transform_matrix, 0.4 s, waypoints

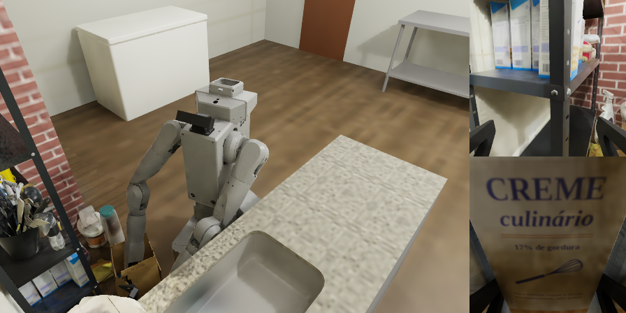R 361 -376 -413, -13 -13 -98, 77 -64 -2, 78. L 638 -197 -8, 14 -97 21, -99 -15 -1, 89. Base. Camera 1119 634 1402, -72 -33 -61, -42 91 0
right matrix: 0.628 0.768 -0.128 0.361 0.758 -0.640 -0.126 -0.376 -0.179 -0.018 -0.984 -0.413; gripper: 0.078
left matrix: -0.040 -0.989 0.145 0.638 0.204 -0.150 -0.968 -0.197 0.978 -0.009 0.207 -0.008; gripper: 0.089
base: 0.000 0.000 0.000

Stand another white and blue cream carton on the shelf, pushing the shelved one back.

right matrix: 0.630 0.765 -0.133 0.362 0.755 -0.644 -0.123 -0.376 -0.180 -0.023 -0.983 -0.423; gripper: 0.079
